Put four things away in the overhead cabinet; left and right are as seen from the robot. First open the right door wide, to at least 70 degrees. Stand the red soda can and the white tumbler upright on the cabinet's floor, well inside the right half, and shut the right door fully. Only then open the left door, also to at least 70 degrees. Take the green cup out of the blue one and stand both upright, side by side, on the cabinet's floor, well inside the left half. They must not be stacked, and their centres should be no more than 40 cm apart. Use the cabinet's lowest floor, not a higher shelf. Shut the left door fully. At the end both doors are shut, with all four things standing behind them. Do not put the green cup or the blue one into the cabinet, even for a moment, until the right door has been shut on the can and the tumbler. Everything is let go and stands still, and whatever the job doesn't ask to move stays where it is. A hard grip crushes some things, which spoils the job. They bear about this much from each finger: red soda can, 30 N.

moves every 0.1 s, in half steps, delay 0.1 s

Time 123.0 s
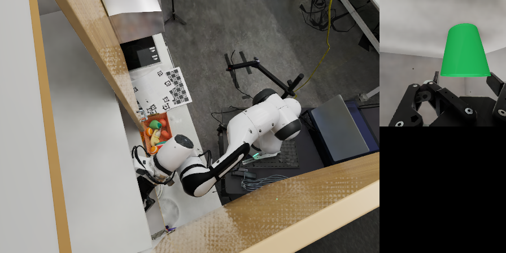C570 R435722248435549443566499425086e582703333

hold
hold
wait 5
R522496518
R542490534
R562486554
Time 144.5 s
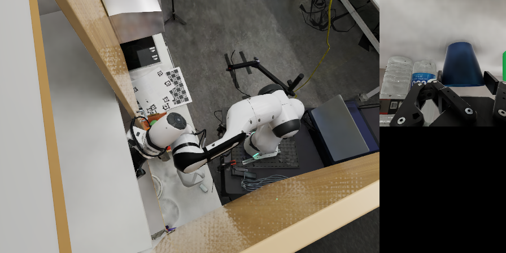C570 R428726282433565465546500411075e584702336

R496512496
R497512497
R497512497
R497512497
R499512499
R500512500
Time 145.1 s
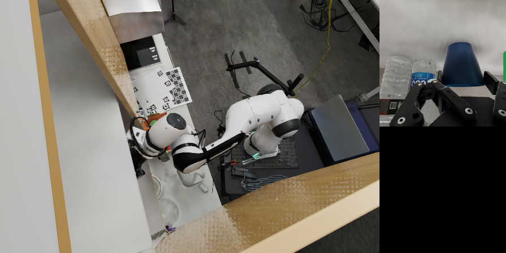C570 R427726281432564464546500411075e583702336

R503512500
R504510501
R504510501
R504510501
R504510501
R504510501501502499514
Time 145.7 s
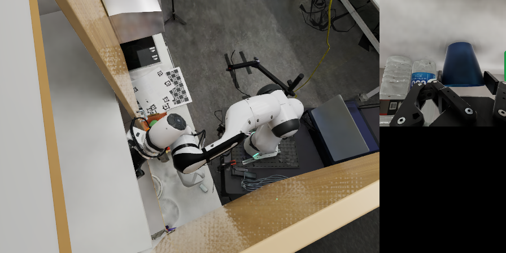C570 R427726281432564464546499411075e583703336

R504510501501500499512
R504510501503500497512
R504504501501500499507
R501490501
R501484501
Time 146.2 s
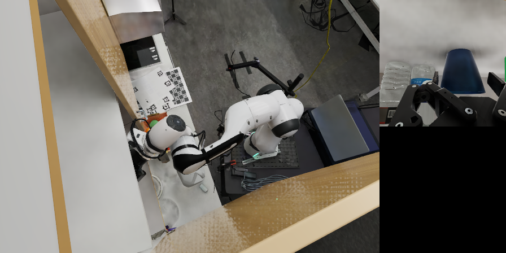C570 R427729281433565465545499411087e583703336

R501484501
R501484501
R501486501
R501490501
R501496501
